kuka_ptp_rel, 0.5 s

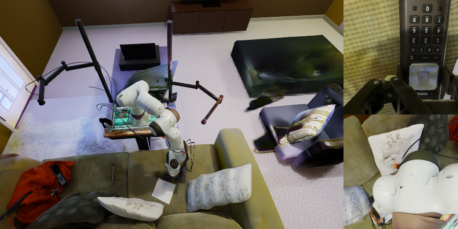R joints 40 78 -2 -100 40 178 103, 420 254 5, 0 0 -100, 97 -24 0, 49. Camera 905 190 1648, -58 5 -81, 9 100 0

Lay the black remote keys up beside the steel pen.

PTP_REL {A1 0.75, A2 -8.25, A3 -0.78, A4 -7.45, A5 -0.46, A6 -0.99, A7 0.63}
GRIP(8.2)
